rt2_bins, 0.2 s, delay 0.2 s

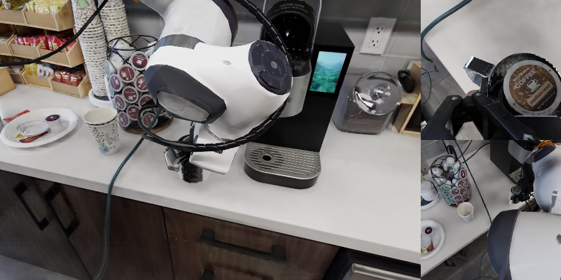R 492 -400 109, 37 47 -80, 79 -61 1, 70. Camera 68 -577 490, 77 23 -60, 30 -96 0

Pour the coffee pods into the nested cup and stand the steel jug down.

0 139 159 141 99 143 153 169
